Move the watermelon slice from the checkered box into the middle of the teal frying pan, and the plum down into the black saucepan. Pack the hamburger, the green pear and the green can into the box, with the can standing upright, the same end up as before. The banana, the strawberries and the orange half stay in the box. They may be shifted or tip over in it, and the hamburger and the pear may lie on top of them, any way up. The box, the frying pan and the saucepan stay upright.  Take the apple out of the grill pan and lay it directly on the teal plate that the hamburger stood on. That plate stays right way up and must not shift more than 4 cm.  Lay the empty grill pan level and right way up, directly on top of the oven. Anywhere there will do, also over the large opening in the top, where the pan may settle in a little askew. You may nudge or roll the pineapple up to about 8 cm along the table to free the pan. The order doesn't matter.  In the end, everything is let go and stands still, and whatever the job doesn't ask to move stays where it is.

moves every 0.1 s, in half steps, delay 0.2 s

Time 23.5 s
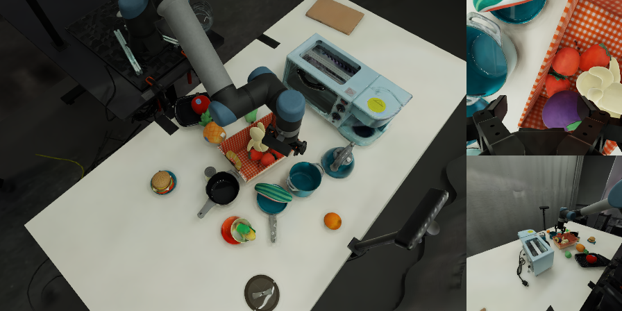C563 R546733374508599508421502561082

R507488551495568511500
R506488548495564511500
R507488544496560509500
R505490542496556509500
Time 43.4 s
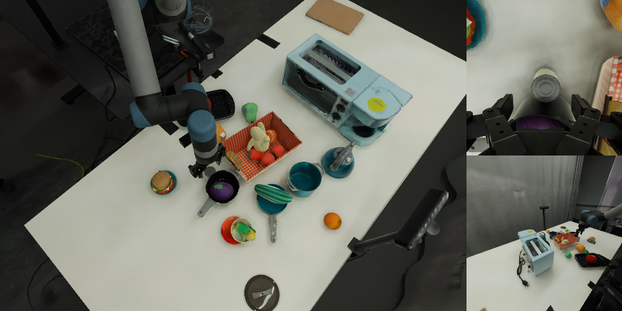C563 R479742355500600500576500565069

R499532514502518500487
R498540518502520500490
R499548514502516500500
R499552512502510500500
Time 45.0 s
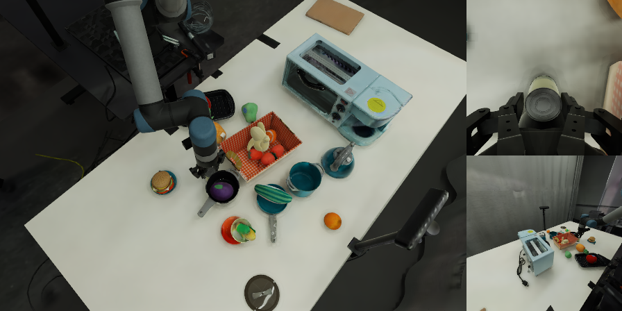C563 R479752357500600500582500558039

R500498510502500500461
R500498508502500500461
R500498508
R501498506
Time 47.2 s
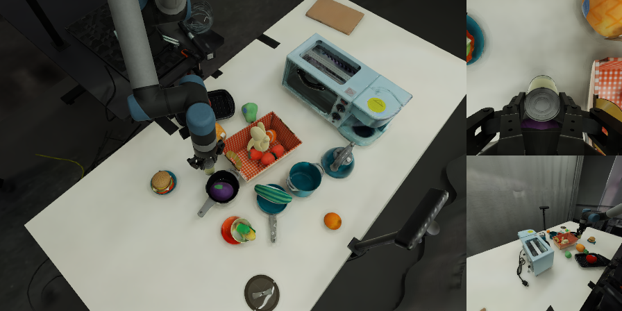C563 R478736359499600502582499558039

R502446492
R502446492
R502444492
R501444494
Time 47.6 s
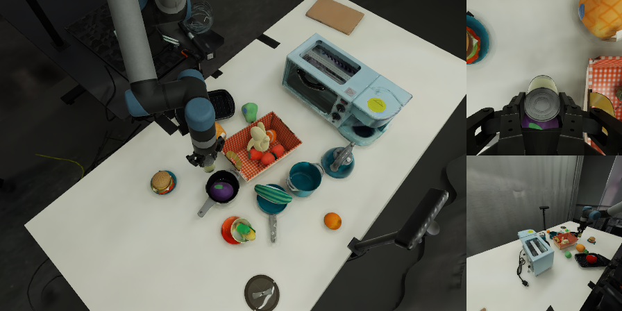C563 R478730358499600502582499558039

R501442494
R501442494
R501440494
R502446492
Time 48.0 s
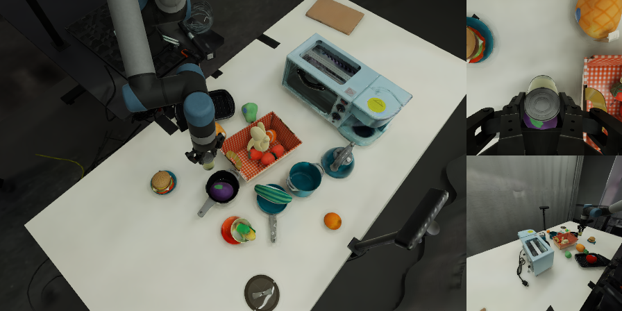C563 R478725359499600502582499558039

R502458492
R502470492
R501480494
R501486494
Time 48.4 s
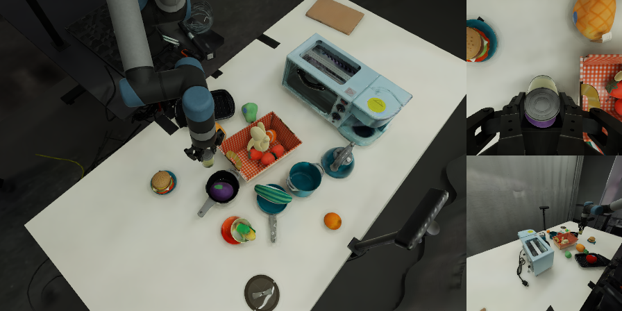C563 R478720358499600502582499558039

R501490494
R501494496
R501498496
hold
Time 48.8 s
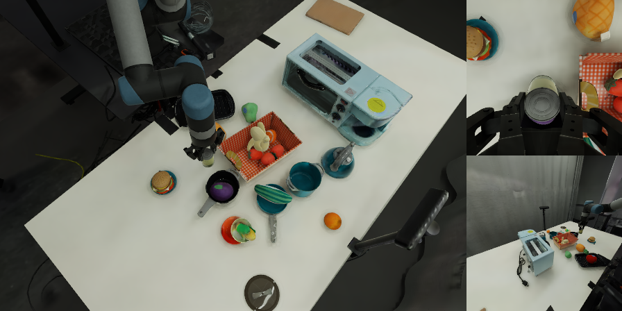C563 R479718358500600501582500558039

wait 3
R502504502500498500490
R505504505500490500490
R512504509500480500490
R522506513500466500490
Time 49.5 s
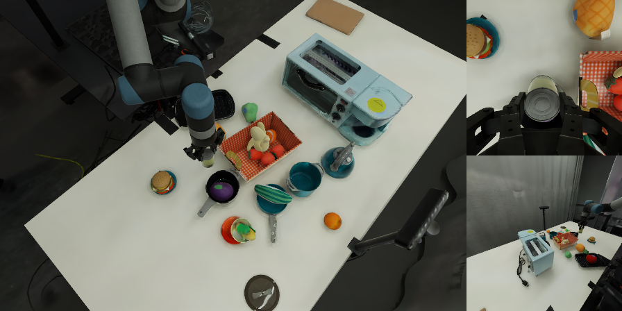C563 R479718357500600500581500559039

R531506519500452500490
R538508523502440500490
R545510528502428500490
R552512532502418500490
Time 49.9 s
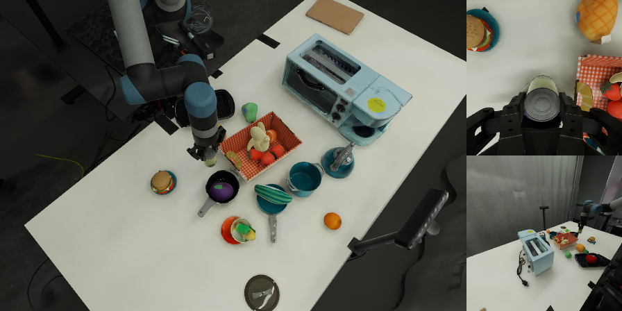C563 R481718359500600500572500570039

R558514535502410500490
R561514538502402500490
R565514541502398500490
R564516543500396500490
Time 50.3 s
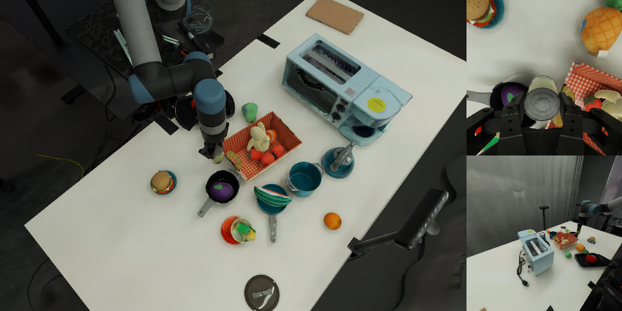C563 R488718362500600500544500590039

R564516545500394500490
R562516544500396500490
R560516544502400500490
R556516543502404500490
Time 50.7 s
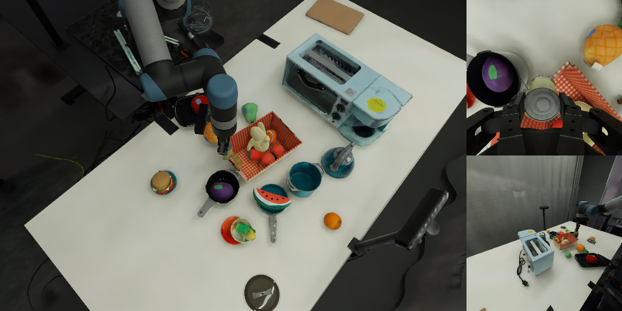C563 R496719367500600499502501600039

R552516542502412500490
R547514539502420500490
R540514533502432500490
R533512528502446500490
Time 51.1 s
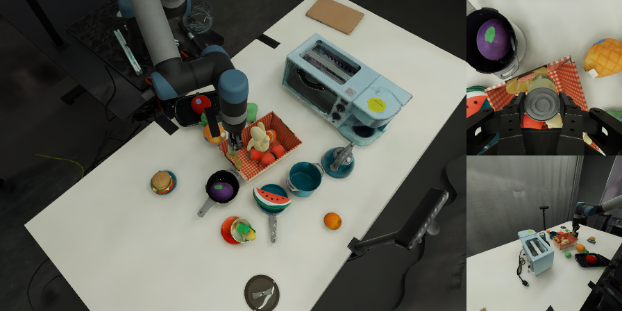C563 R502720371500600499463501593039

R524512522502460500490
R515510516502474500490
R508508510502486500490
R505508507502492500490
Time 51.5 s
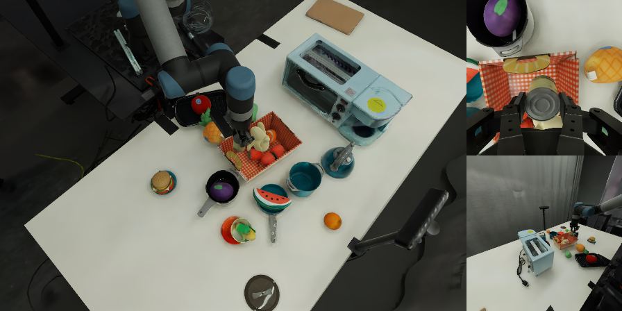C563 R506721374500600500444501583039

R501508506
R501508504
R499506504
R499506504
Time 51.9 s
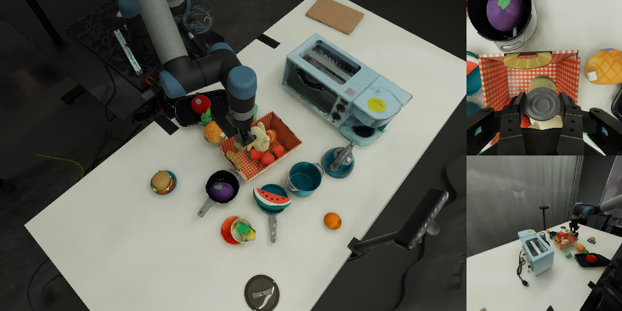C563 R506721374500600500441500581039

R499504504
hold
hold
hold
